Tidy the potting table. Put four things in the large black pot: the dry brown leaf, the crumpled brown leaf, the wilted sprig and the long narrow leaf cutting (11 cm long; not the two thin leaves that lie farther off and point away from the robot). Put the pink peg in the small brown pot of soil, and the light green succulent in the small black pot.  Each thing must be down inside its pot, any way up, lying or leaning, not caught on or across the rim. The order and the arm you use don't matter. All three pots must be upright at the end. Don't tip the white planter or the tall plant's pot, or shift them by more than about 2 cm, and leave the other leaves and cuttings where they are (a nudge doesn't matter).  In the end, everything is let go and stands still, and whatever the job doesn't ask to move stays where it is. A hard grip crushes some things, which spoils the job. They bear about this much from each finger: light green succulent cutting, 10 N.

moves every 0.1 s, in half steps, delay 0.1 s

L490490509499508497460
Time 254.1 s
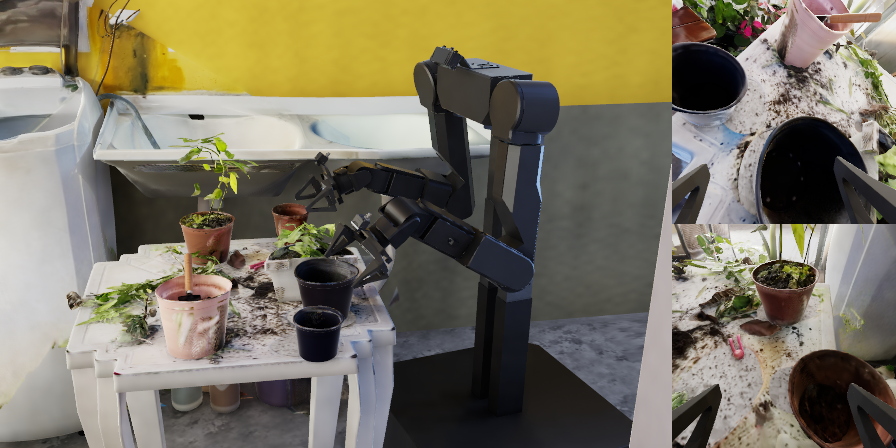C520 R475672755412538470468499595099e581679805 L501670640425561473443462572099e600681665

L482476515494514493460
R501498496 L467456526492524493471
L457442529492532493491
L457444529493536495500
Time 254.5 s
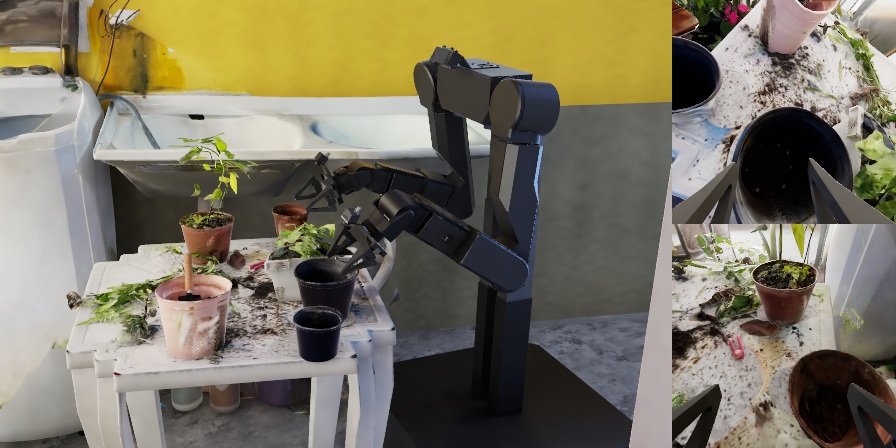C520 R475672755412538470468499595099e581679805 L498667646427566483450464579056e596680662

L460452532495538496500
L465464536496536492500e456464428
L463468537496536492500e454458423
L462472539492538493500
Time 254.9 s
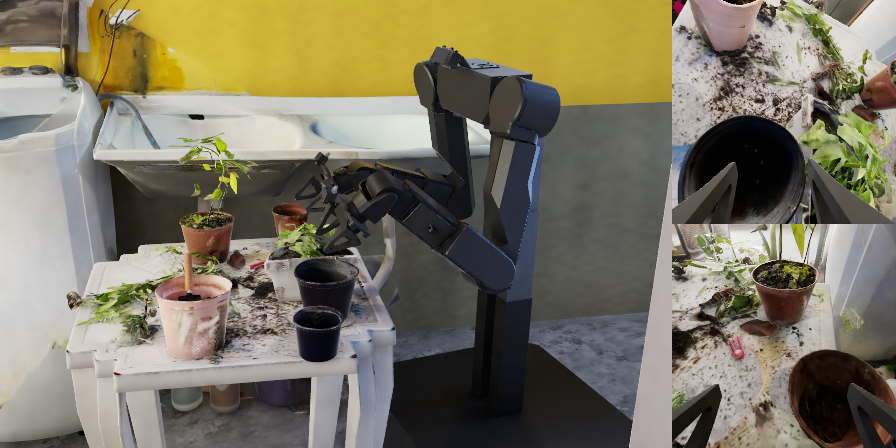C520 R475672755412538470468499595099e581679805 L489658657428569507476465591056e584674650

L461478543494536493500
L461486554495536492500e447454448
L462488556490536492500e444446443
L463494553482536491500
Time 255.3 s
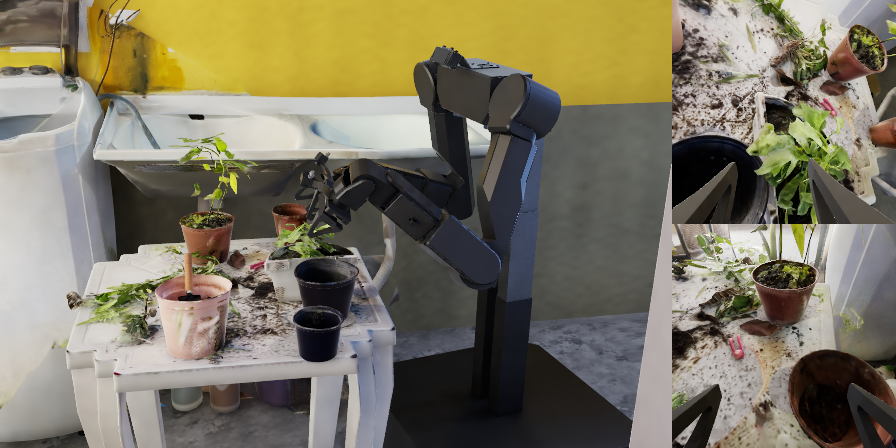C520 R475672755412538470468499595099e581679805 L482655669436573524500469595056e574666642

L463498559487534489500
L464508568485534488500e433446475
L462508578485534490500e427438477
L470514570476534489500
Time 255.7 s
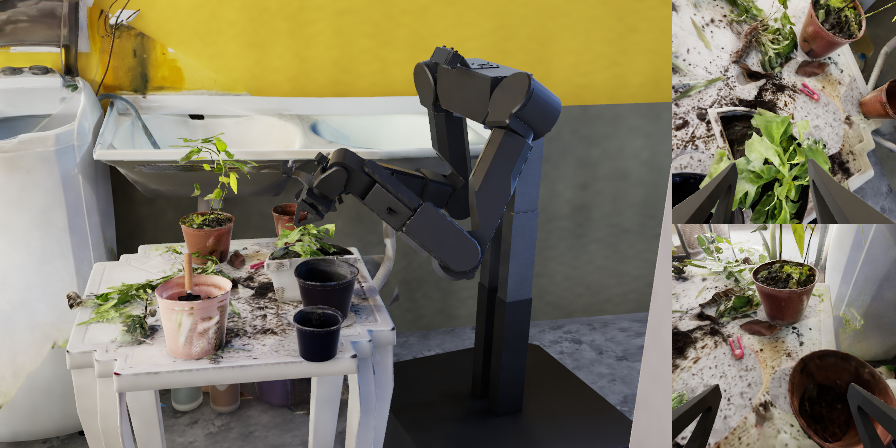C520 R475672755412538470468499595099e581679805 L476655685449579533523476594056e561657638

L473522562478530485500
L478530571478530485500e429444508
L480530578478530485500e424434510
L483532556469526486500
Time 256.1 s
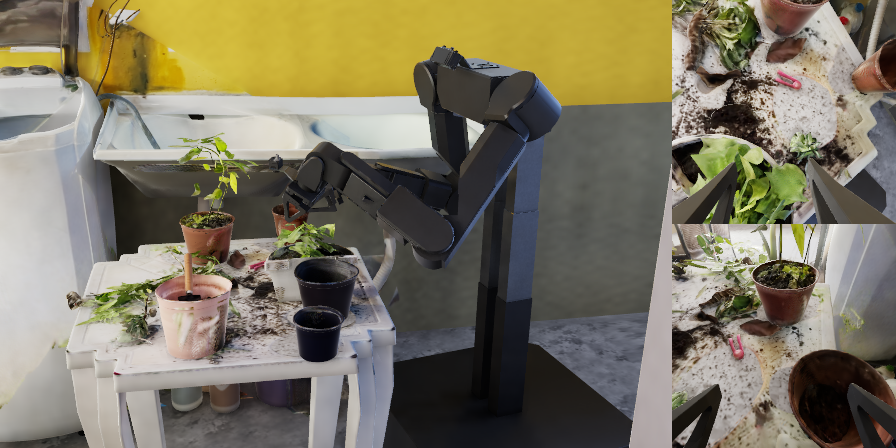C520 R475672755412538470468499595099e581679805 L473659697462587531539485591056e550649639

L487538557471524485500
L495546558471526485500
L500548547469524486500e441440527
L504548529467520486500e443430521
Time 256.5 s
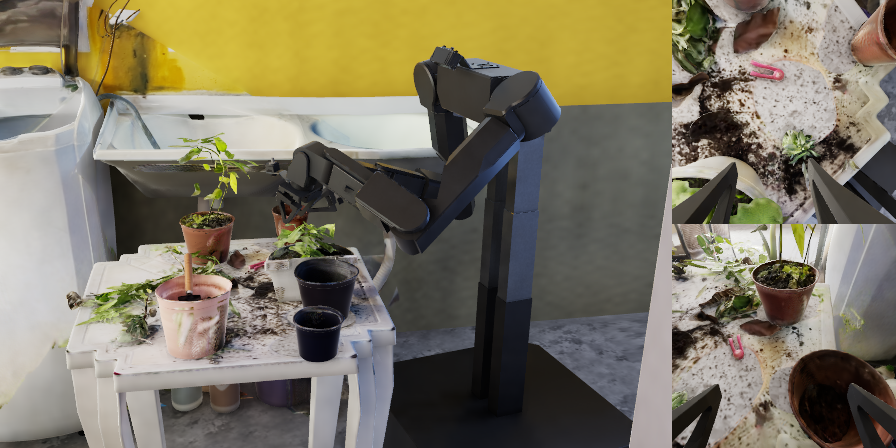C520 R475672755412538470468499595099e581679805 L473667710476595520555496583056e538640645

L508548524464520487500
L520558520468520484500
L530566517468520482500
L529560496469516486500e466452528
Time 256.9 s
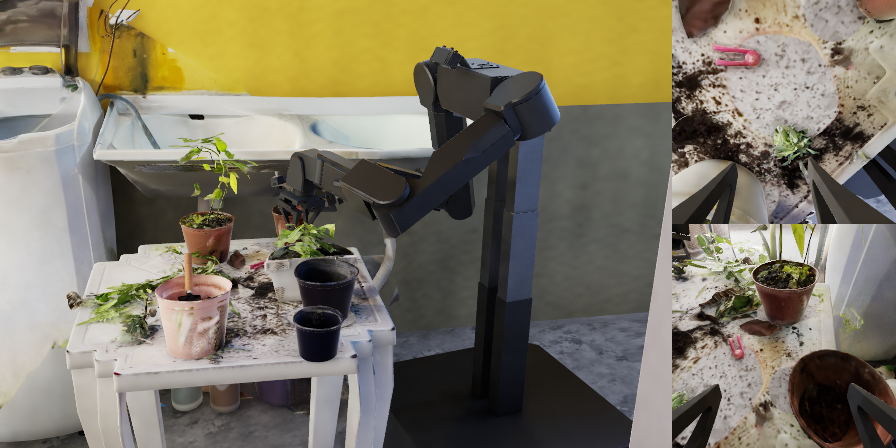C520 R475672755412538470468499595099e581679805 L478679717491600500569506572056e528629651

L528554487471512487500e472458524
L520542480478510492500
L516536485486506493500
L507532486493502497500e491480507
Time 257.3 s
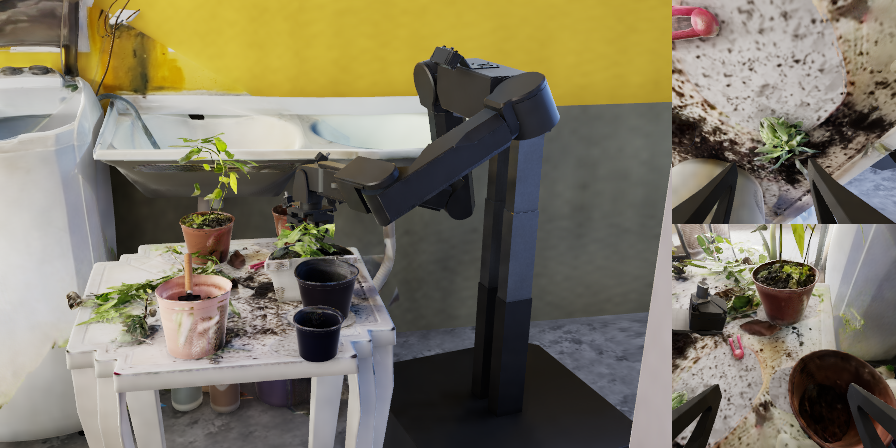C520 R475672755412538470468499595099e581679805 L483688715498599486574511566056e524624655

L502536490e488476510
L495518485493502502500
L489500489
L491494495
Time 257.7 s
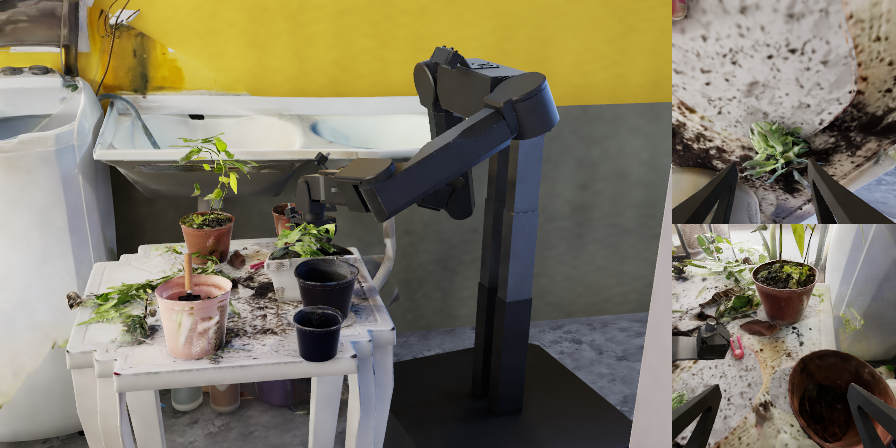C520 R475672755412538470468499595099e581679805 L484693714499599485575511565056e523622656

L493494497
L493494497
L493494497
L495496496
hold
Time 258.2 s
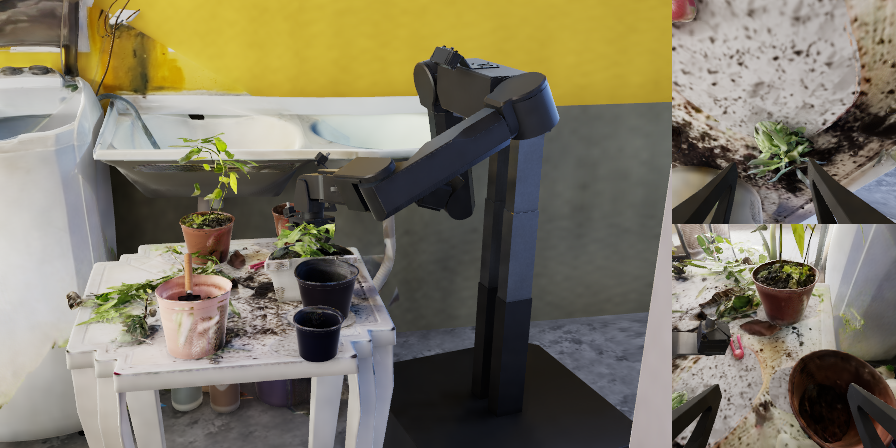C520 R475672755412538470468499595099e581679805 L483692714499599485575511566056e522621656

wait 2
L498516495
L496530494
L499530491
L503530497e488482515
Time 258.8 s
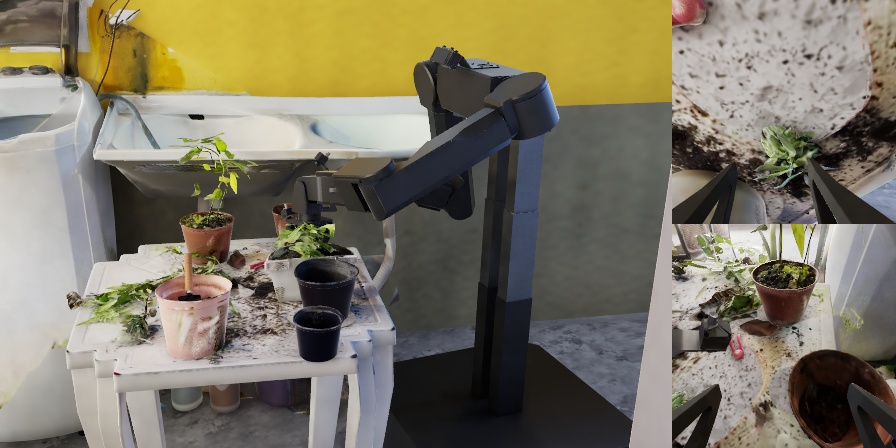C520 R475672755412538470468499595099e581679805 L481694712498599484574512566056e522621657

L506532500e487478519
L499522491492504504500
L490510492
L495510496
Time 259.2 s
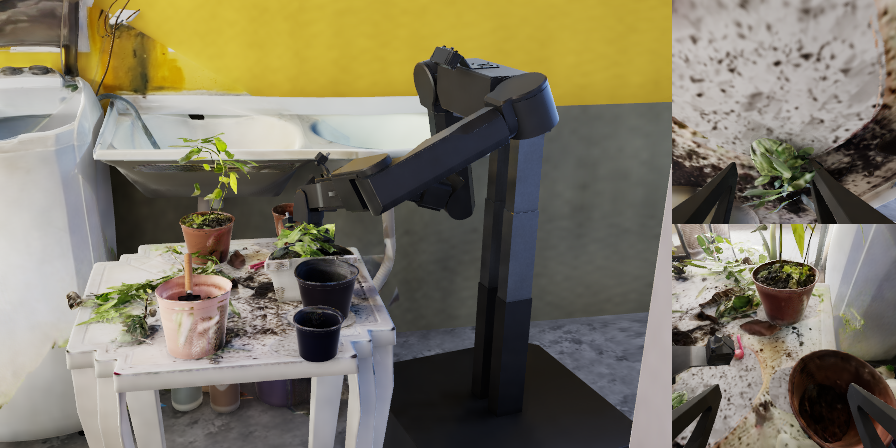C520 R475672755412538470468499595099e581679805 L483699713499599485575511566056e521619659

L499516497e493488512
L501520498e492488516
L500510496
L495506496497500501486
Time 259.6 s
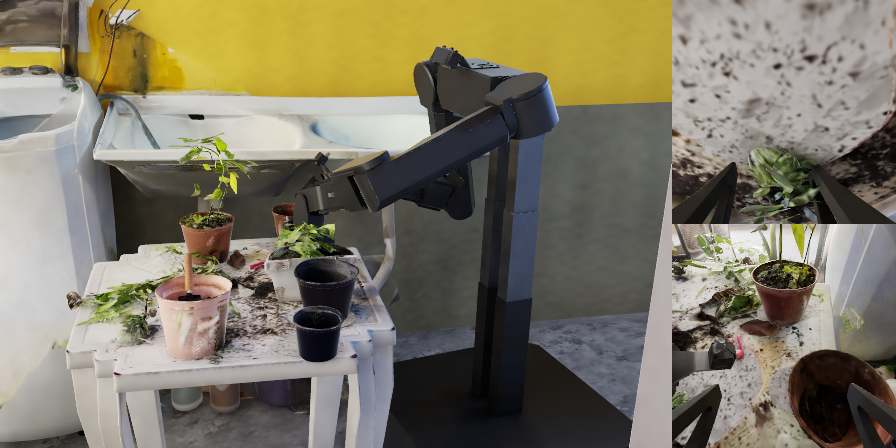C520 R475672755412538470468499595099e581679805 L483702713498599485575511565056e520618661

L498508495498500499486
L498508495498500499485
L498506495499498502494e497494503
L498506493e497494503
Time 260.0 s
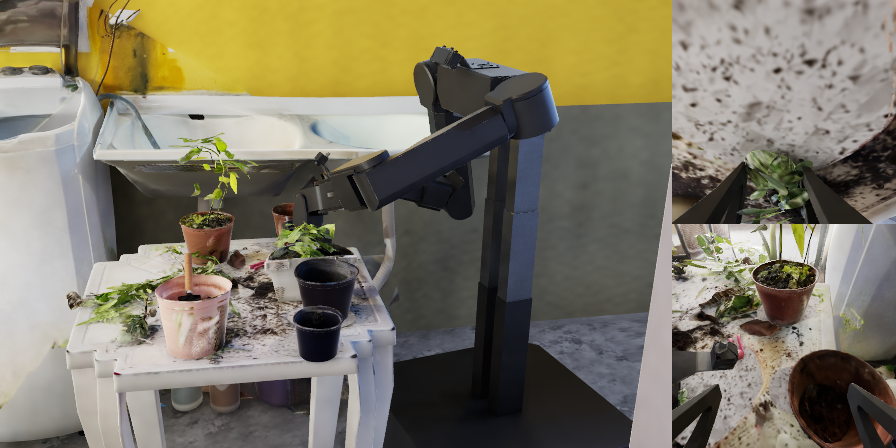C520 R475672755412538470468499595099e581679805 L483702713499599485575511565039e520618661

L498506493
L502506494
L502506494
L500504496
L500504496
L501504496
L500504494
L501504496
L501502496
L501504498
L501502498
L501496498
L500488500
L499468508
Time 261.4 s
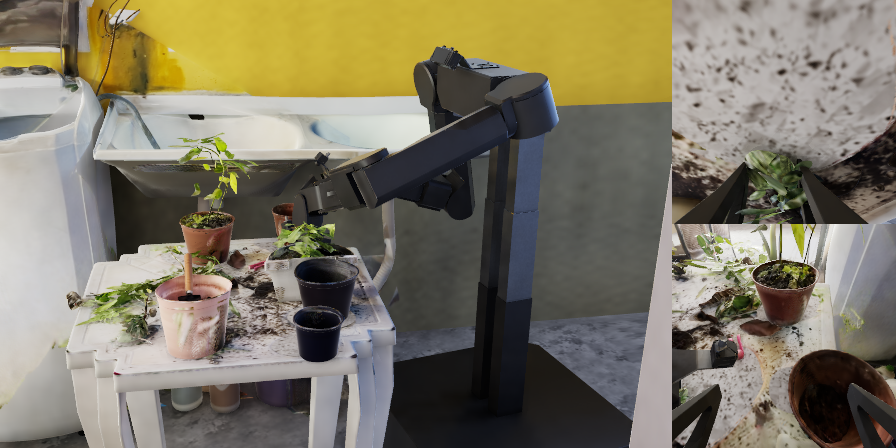C520 R475672755412538470468499595099e581679805 L482702713498599485574511566037e519616661

L494446515
L494454517e490462505
L496474516e492474504
L502490511
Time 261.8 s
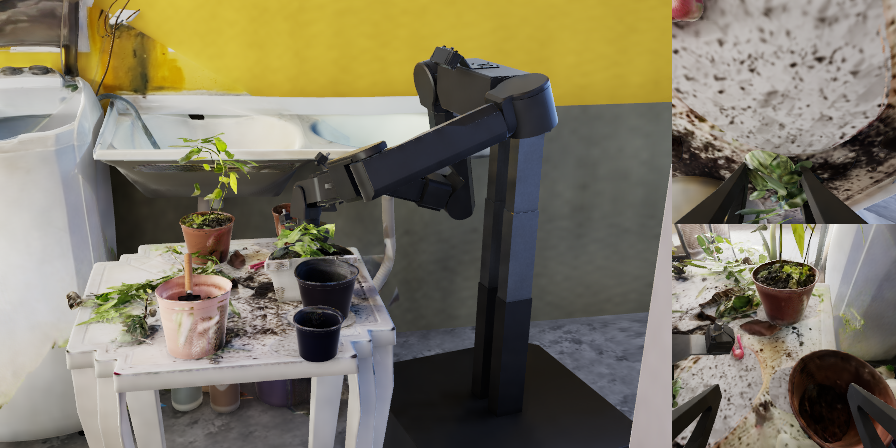C520 R475672755412538470468499595099e581679805 L481696712498599483574513566037e518612661

L507496515
L507496515
L507496515
L506496513
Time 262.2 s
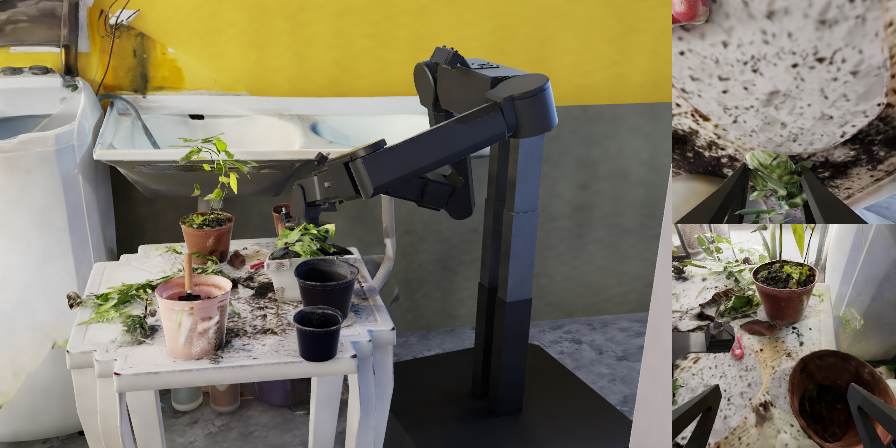C520 R475672755412538470468499595099e581679805 L481696713498599483574513566037e518611661

L502496507
L501498503
L499498502
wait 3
L497476503500496500500
L495452507500492500500
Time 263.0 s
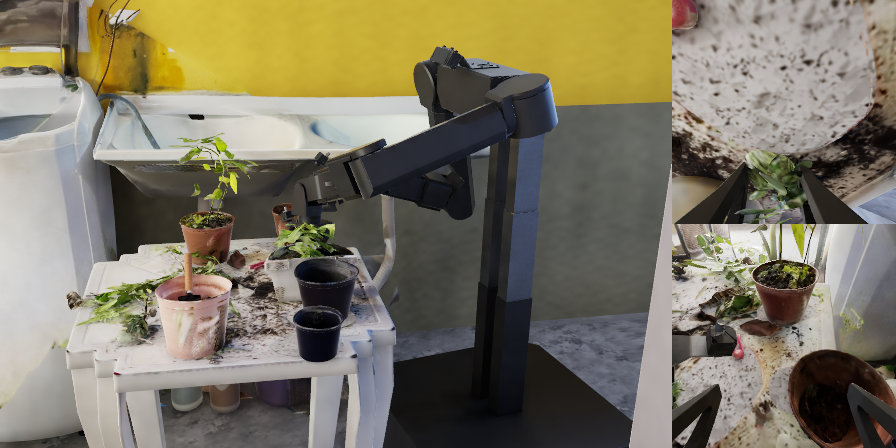C520 R475672755412538470468499595099e581679805 L482695714499599484574512567037e518610661

L492416510505488504500
L494394511508484507500
L501384496510482508500e502418465
L507386477510478508500e509410452
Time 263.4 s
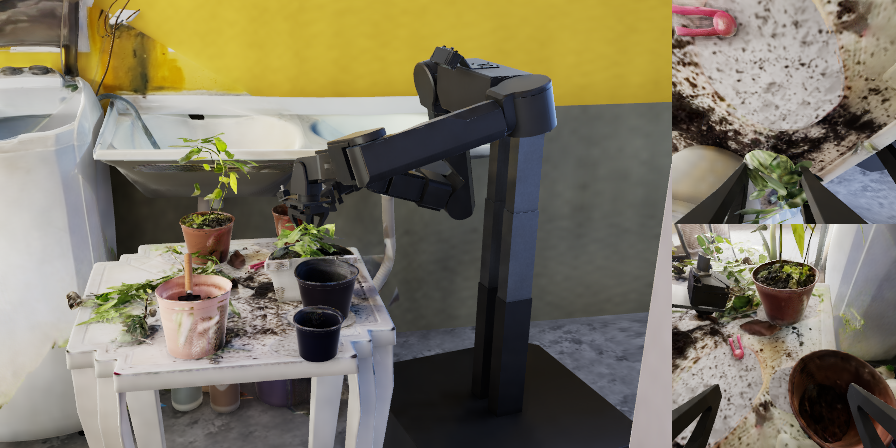C520 R475672755412538470468499595099e581679805 L482677717499599489565509576037e518601657

L502392443506476513500
L513408430512474509500
L517434408511472504500
L514450394509472503500e553448409
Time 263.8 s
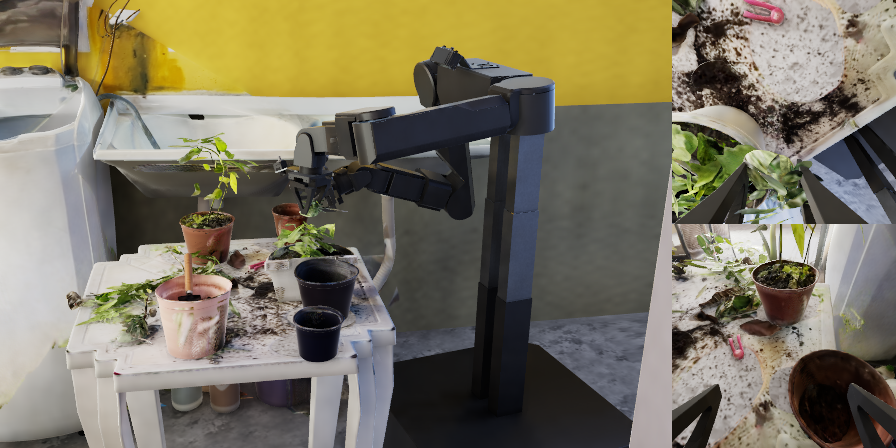C520 R475672755412538470468499595099e581679805 L483660707494600492551510585037e522589647

L508466386507470503500e557452415
L500474374500472506500
L504500374504470501500
L507512377505470498500
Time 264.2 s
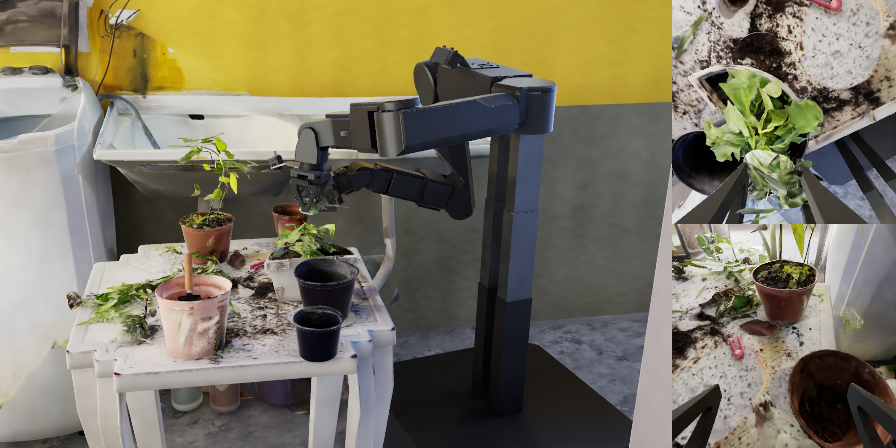C520 R475672755412538470468499595099e581679805 L483653682492600496531506595037e533581629

L507518377503470497500
L507526377503470497500e557504444
L504530374503468497500e555506450
L505532365499466497500
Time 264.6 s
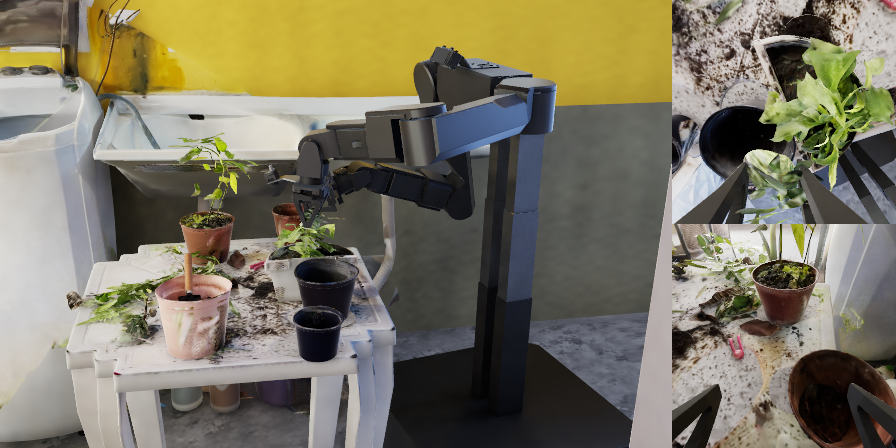C520 R475672755412538470468499595099e581679805 L484655664493600498516503599037e543582618

L505534367501466498500
L512542370501468496500
L518552372501468496500
L518554370499468497500
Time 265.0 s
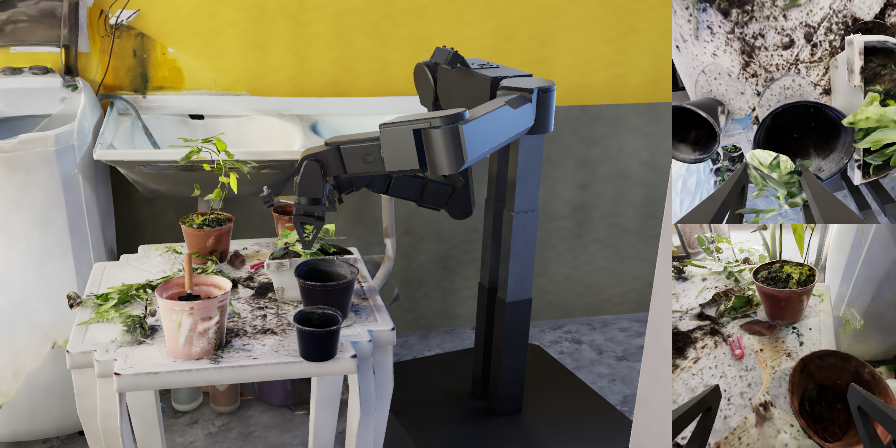C520 R475672755412538470468499595099e581679805 L484660639492600498496502600037e553585610

L523562374498466499500
L526568378498466499500
L530576392500468500500
L525578405499470502500
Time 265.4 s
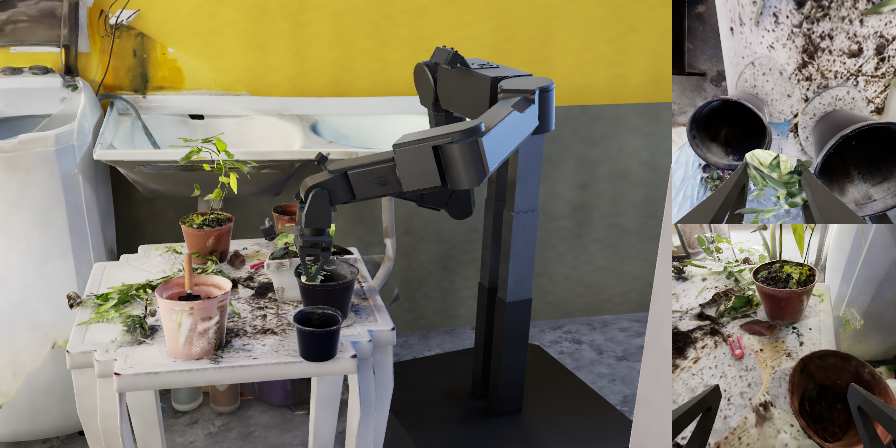C520 R475672755412538470468499595099e581679805 L486669621491600496479502598037e559589606

L524576430499474502500e523556489
L517570449501478503500e517556494
L511562466501482503500
L507554469499484502500
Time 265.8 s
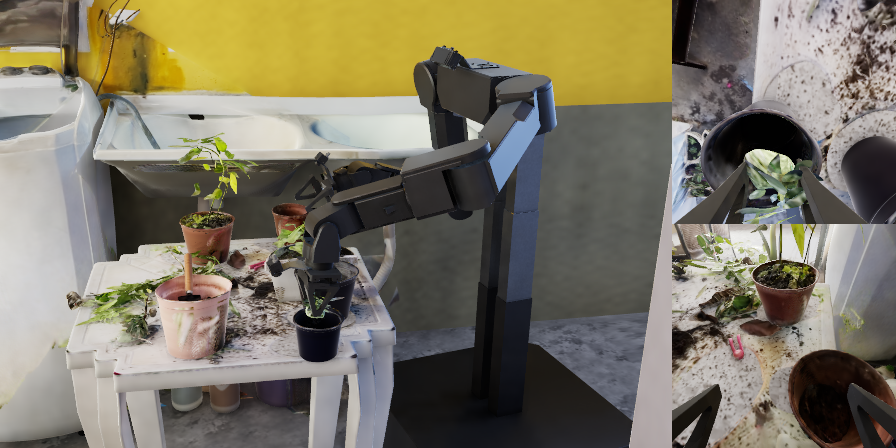C520 R475672755412538470468499595099e581679805 L489682611489599495466501594037e561598605

L501546479500486500500
L500548487503488499500
L498540495502492501500
L503532493500492500500
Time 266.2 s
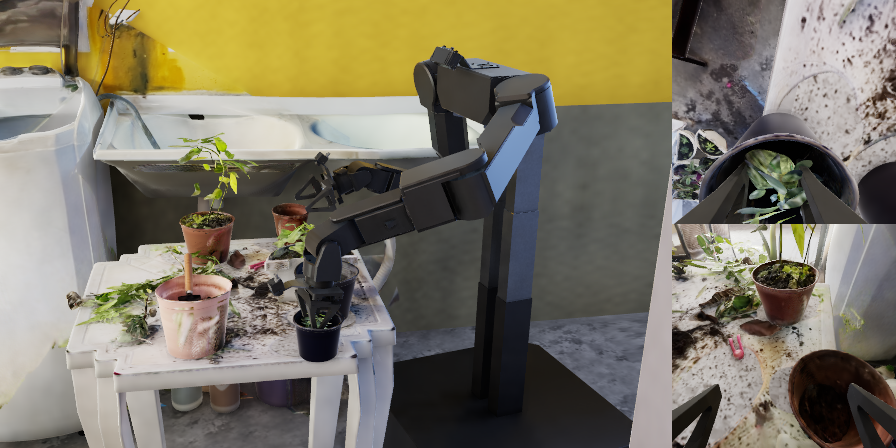C520 R475672755412538470468499595099e581679805 L488689608487599494459500591037e561603606

L505520491501494498500
L506514496
L506510496
L508510496
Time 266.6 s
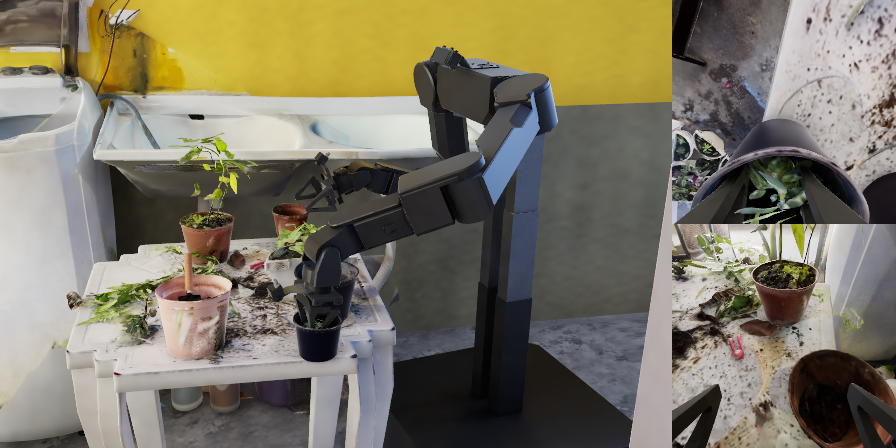C520 R475672755412538470468499595099e581679805 L488691607487599494457500590037e560605607

L506510496
L506510496
L506510496
L504506500
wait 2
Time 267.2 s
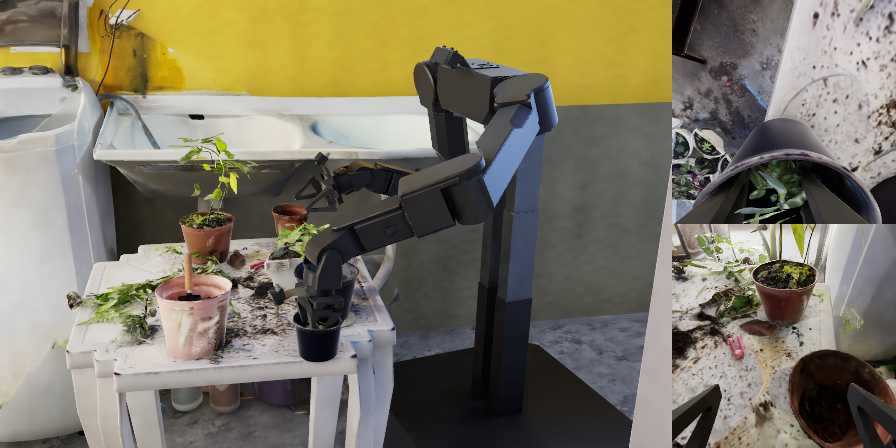C520 R475672755412538470468499595099e581679805 L488692607488599494456500590037e560605607

hold
L500500500500500500507
L500500500500500500507
L500500500500500500505
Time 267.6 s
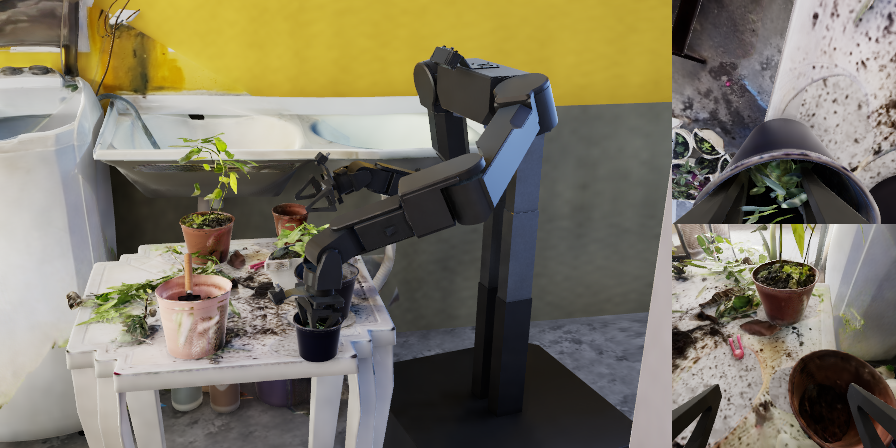C520 R475672755412538470468499595099e581679805 L488692607488599494456500590042e560605607

hold
hold
hold
hold
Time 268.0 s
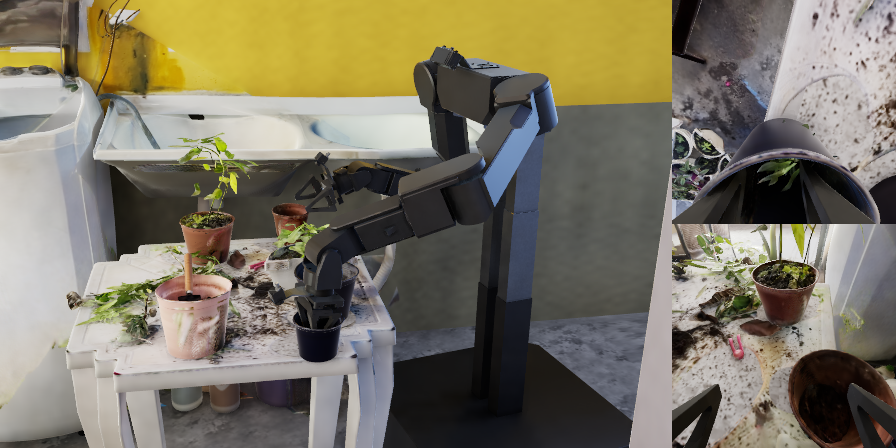C520 R475672755412538470468499595099e581679805 L488692607488599494456500590042e560604606

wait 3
L504480501499502497500
L507458503499506497500
L511426517495512496500
L514398526494514493500
L523406553491516495507
